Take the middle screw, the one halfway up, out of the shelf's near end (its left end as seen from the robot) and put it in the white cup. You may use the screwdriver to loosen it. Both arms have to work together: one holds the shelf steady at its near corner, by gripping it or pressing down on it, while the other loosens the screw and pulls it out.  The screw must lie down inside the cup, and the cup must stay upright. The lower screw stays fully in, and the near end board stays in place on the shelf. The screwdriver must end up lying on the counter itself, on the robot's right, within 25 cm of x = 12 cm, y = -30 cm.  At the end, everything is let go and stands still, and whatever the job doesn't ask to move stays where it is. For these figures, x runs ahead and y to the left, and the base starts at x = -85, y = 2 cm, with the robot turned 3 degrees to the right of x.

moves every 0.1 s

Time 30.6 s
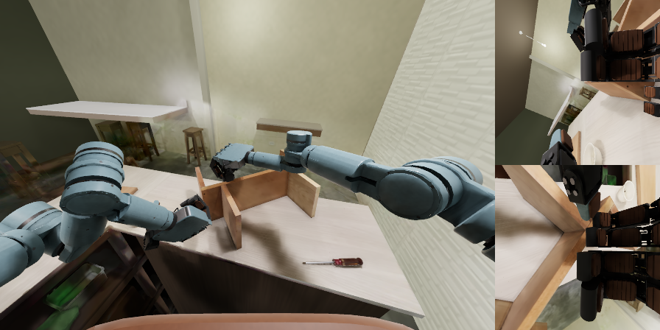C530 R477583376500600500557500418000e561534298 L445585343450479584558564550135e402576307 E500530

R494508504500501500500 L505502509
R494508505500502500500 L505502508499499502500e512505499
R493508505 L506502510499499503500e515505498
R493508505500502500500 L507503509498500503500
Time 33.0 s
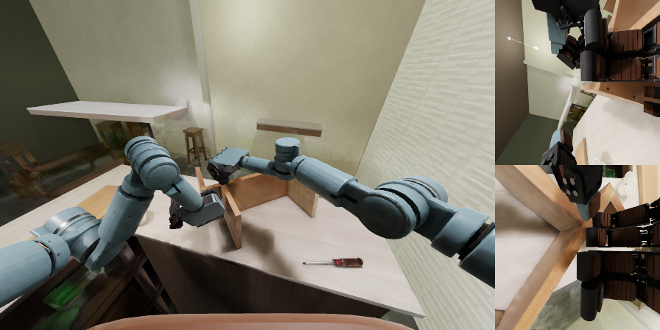C530 R473588379500600500554500416000e557544299 L452588356452477585548574547135e419579304 E500530

L502501502
L501500502
L501500502e508504497
L501500502e509505496
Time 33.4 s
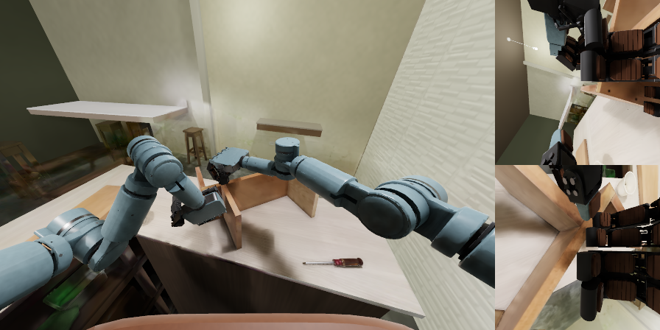C530 R473588379500600500554500416000e557544299 L453588358452476585547574547134e421579304 E500530

L502502501499500501500
hold
hold
hold
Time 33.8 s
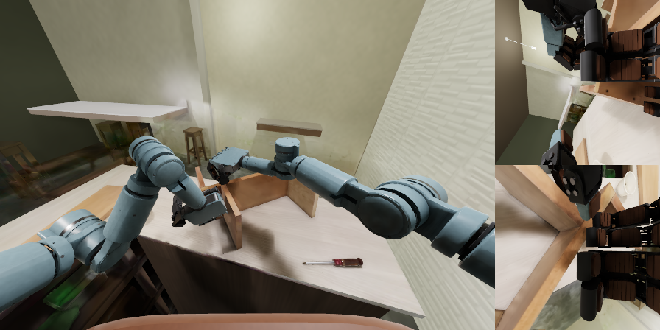C530 R473588379500600500554500416000e557544299 L453588358452477585547575547135e422579304 E500530

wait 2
R501501500
R501502500
R500502500
R500502500
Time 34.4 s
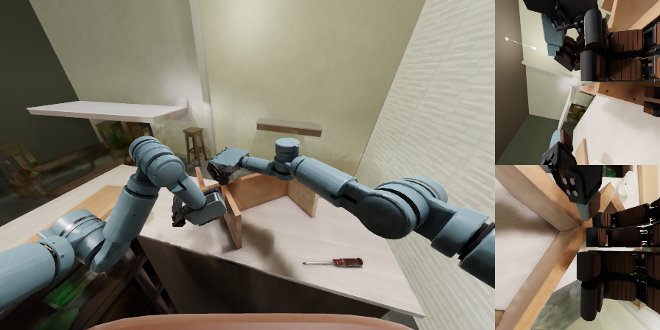C530 R473588379500600500554500416000e557544299 L453588358452477585547575547135e422579304 E500530

R500503500
R500503500
R500502500
R500502500
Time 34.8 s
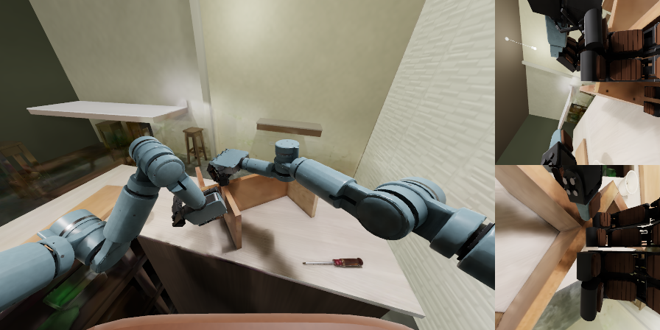C530 R473589379500600500554500416000e557545299 L453588358452477585547575547135e422579304 E500530

R500502500
R500502500
R500503500
R500502500
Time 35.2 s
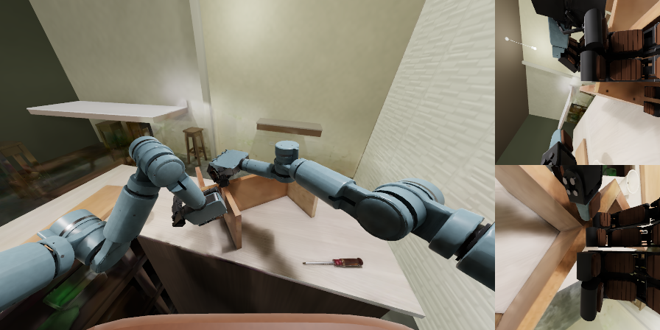C530 R473590379500600500554500416000e557545299 L453588358452477585547575547135e422579304 E500530

R500502500
R500502500
R500502500
R500502500
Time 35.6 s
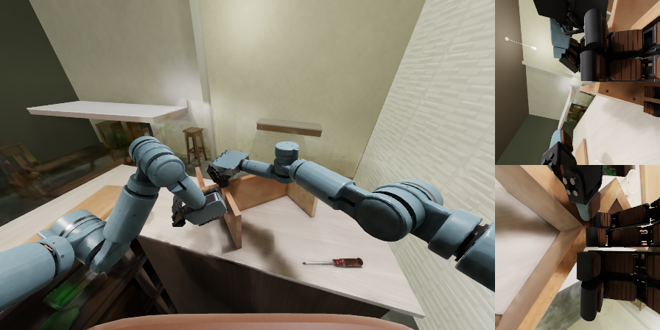C530 R473591379500600500554500416000e557546299 L453588358452477585547575547135e422579304 E500530

R500502500
R500503500
R500503500
R500502500
